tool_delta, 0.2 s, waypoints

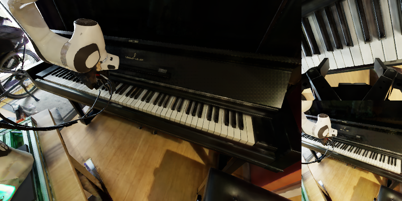R -265 440 540, -15 97 19, 74 24 -63, 88. Camera 476, -4 70 71, 100 5 0

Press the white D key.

R501505510497495487500
